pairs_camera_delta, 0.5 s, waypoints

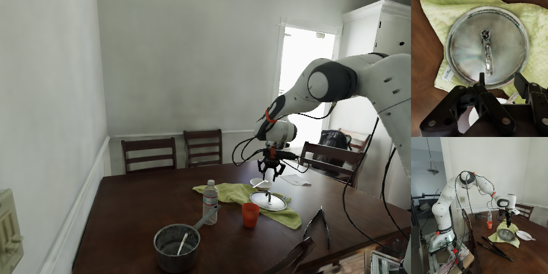R 331 219 1047, -8 97 21, -98 -12 18, 45. Camera 556, 3 -98 -21

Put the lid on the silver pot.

position x=+5 y=-7 z=-16 rotation rx=+1.0 ry=-7.2 rz=-0.3 grip=+1
